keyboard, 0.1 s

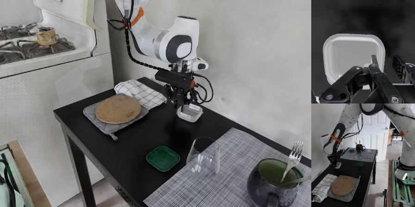R 101 477 731, 0 100 0, -84 0 54, 28. Camera 507, 1 53 85, 100 -1 0

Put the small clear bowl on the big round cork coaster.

> x28
